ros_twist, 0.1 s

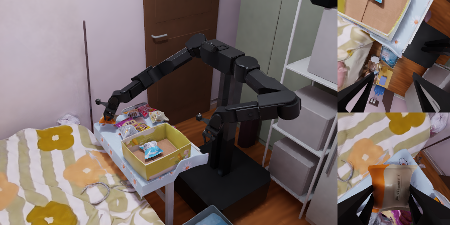R 626 -312 91, 32 -24 -92, -62 -78 -1, 63. L 313 297 197, 12 -23 -97, -88 -47 0, 86. Camera 1211 1250 1241, -46 -68 -56, -83 56 0

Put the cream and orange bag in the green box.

right_twist: {linear: {x: -0.001, y: -0.002, z: -0.003}, angular: {x: 0.00, y: 0.00, z: 0.00}}
right_gripper: {position: 0.061}
left_twist: {linear: {x: 0.000, y: 0.000, z: 0.000}, angular: {x: 0.00, y: 0.00, z: 0.00}}
left_gripper: {position: 0.088}
